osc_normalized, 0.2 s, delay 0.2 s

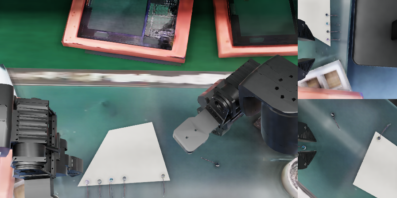R 372 -139 39, 0 0 -100, 76 65 0, 19. L 251 169 126, 0 0 -100, -7 100 0, 37. Camera 159 -3 869, 31 0 -95, 1 -100 0

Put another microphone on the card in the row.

[0.008, -0.007, -0.003, 0.000, 0.007, -0.012, 0.61, 0.000, 0.000, 0.000, 0.000, 0.000, 0.000, 0.29]
